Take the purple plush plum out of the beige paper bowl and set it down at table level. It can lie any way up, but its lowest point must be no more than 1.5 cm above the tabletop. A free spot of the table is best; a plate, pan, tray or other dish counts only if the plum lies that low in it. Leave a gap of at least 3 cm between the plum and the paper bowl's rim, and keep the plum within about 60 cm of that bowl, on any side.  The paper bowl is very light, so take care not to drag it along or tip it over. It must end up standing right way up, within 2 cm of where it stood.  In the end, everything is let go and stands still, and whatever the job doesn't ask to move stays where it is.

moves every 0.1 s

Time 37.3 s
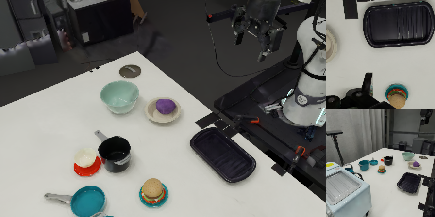C544 R559615419496600503553505415087e666553476

R489510507502505500500
R478521514504510501500
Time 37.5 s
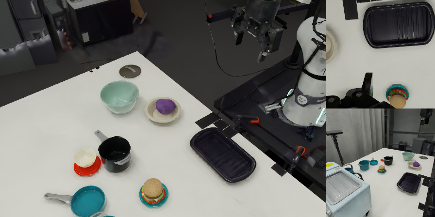C544 R559616420496600503552505415087e666553476

R462536525507515501500
R450548533508518501500
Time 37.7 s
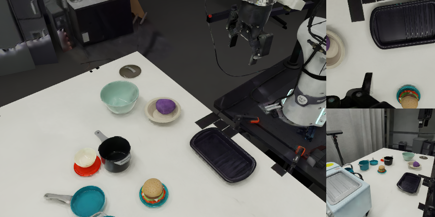C544 R554621423496600506545508411087e663552473

R443556538508518501500
R440560539508519501500
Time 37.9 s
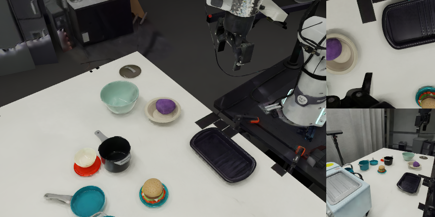C544 R546629429496599510537511408087e658550469

R440561540509519501500
R441561539509518501500
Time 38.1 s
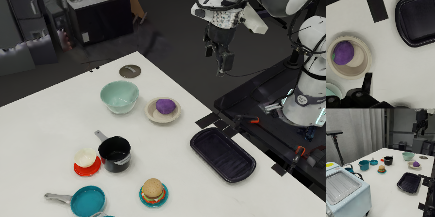C544 R538639435497599514528515405087e650548465

R442561539509518501500
R441560539509518501500
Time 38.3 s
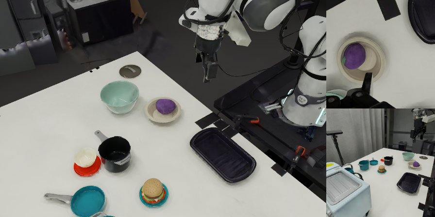C544 R530648440498598518520518404087e641547461

R441560539509518501500
R441561539509519501500
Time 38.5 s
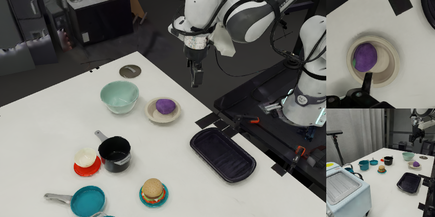C544 R523658446500598522511522403087e631548458

R443564539509519501500
R444567540509518501500
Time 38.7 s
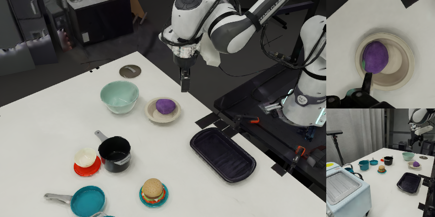C544 R518665450501597525504525403087e623549455

R448570540510518501500
R452573540510518501500
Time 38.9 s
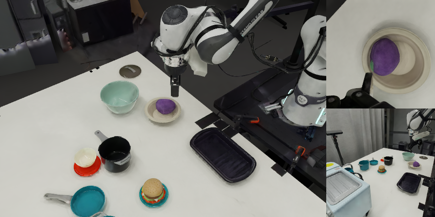C544 R510678457504596529493529405087e609553452

R460568535508513501500
R468562530505507501500
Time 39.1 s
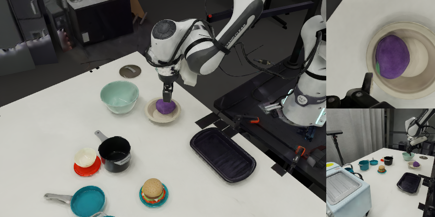C544 R506689462507595532486532406087e599558450

R477547524503503501500
R484534519503502502500
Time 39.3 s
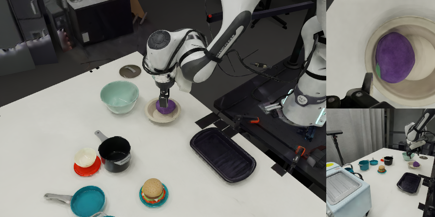C544 R504696465507594532485533407087e593562449

R488517512502501502500
R490505506
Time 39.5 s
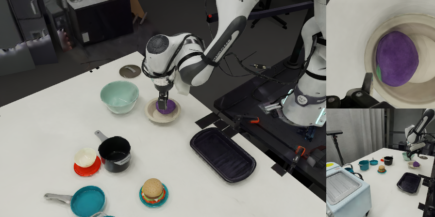C544 R503701467507594533485534407087e590564449

R492498503
R493496503
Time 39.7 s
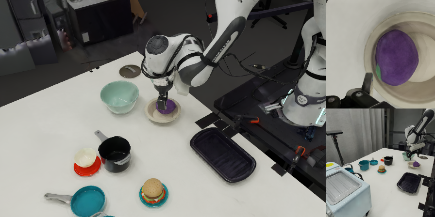C544 R502701467507594533485534407087e590565449

R494496503
R495497503
